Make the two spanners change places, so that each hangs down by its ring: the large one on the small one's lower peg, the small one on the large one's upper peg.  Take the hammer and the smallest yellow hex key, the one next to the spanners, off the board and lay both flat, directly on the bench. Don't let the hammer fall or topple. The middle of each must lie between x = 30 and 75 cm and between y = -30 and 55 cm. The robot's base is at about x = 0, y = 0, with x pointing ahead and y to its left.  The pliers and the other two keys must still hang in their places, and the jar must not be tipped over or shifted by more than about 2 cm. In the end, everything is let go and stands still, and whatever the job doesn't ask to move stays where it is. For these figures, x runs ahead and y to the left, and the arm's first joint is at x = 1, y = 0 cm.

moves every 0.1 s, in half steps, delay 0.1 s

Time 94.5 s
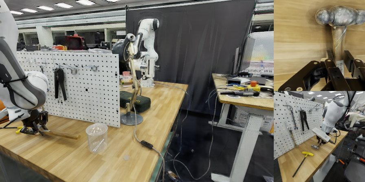C517 R379608406507593535528464589026e383456336

R500502519
R500504513
R498504506
hold
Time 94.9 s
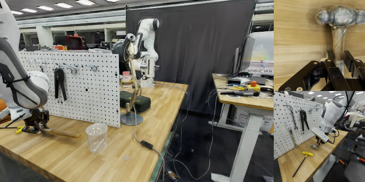C517 R379608409507593537529463588026e384457337

hold
hold
hold
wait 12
R501496498500500500514
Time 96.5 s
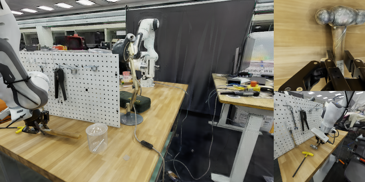C517 R379609409507593537529463588026e384458338

R501496498500500500514
R501498498500500500514
R501500496500500500507
R501506492
